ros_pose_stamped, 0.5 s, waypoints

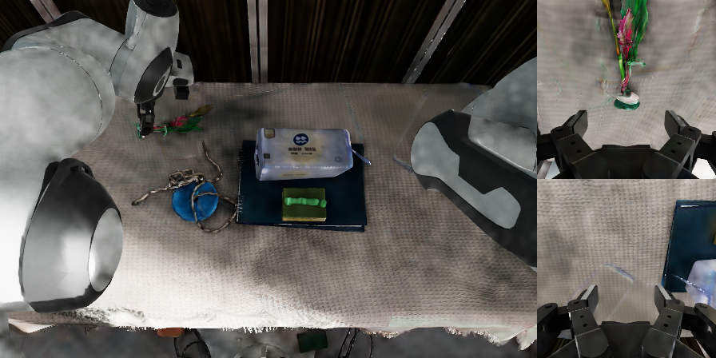R 538 -298 197, 17 1 -99, -7 100 0, 63. L 634 335 83, -10 33 -94, -95 -31 -1, 85. Camera 201 4 851, 37 3 -93, 9 -100 1
right_pose: {position: {x: 0.5380, y: -0.2983, z: 0.1967}, orientation: {x: -0.035, y: 0.996, z: 0.001, w: 0.085}}
right_gripper: {position: 0.0629}
left_pose: {position: {x: 0.6341, y: 0.3355, z: 0.0832}, orientation: {x: -0.796, y: 0.579, z: 0.141, w: 0.106}}
left_gripper: {position: 0.0849}

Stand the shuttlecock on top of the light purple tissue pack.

right_gripper: {position: 0.0633}
left_pose: {position: {x: 0.6272, y: 0.3556, z: 0.0242}, orientation: {x: -0.796, y: 0.579, z: 0.141, w: 0.105}}
